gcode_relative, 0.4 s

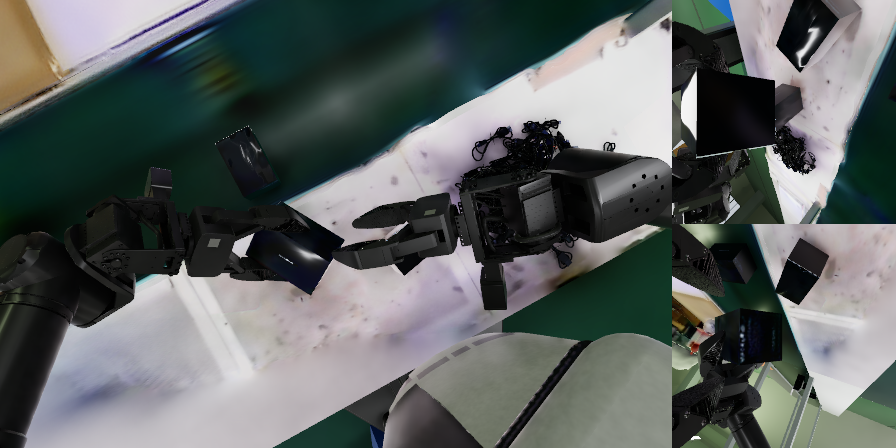R 290 51 263, 31 86 -41, -24 49 84, 92. L 311 110 230, -44 -70 -57, 43 -72 54, 68. Camera 292 55 890, 3 -2 -100, -48 -88 0

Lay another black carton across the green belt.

T1 G91 G1 X3.0 Y10.6 Z-5.9 A-0.6 B0.0 C0.5 S92.4
T2 G91 G1 X-4.5 Y-10.6 Z5.3 A-0.1 B0.0 C0.2 S60.5
